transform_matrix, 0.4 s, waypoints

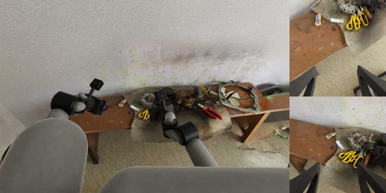R 500 30 336, 81 41 -43, 44 -90 -2, 54. L 510 281 338, 58 -27 -77, -43 -90 -1, 58. Base. Camera 63 61 857, 70 2 -72, 1 -100 -1
right matrix: 0.395 0.442 0.806 0.500 0.171 -0.897 0.408 0.030 0.903 -0.023 -0.430 0.336; gripper: 0.054
left matrix: 0.697 -0.428 0.576 0.510 -0.337 -0.904 -0.265 0.281 0.634 -0.009 -0.774 0.338; gripper: 0.058
base: 0.000 0.000 0.000

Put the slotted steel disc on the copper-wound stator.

right matrix: 0.400 0.442 0.803 0.500 0.174 -0.897 0.407 0.030 0.900 -0.024 -0.436 0.336; gripper: 0.055
left matrix: 0.690 -0.428 0.583 0.510 -0.341 -0.904 -0.259 0.281 0.638 -0.020 -0.770 0.338; gripper: 0.060
base: 0.018 -0.006 0.004
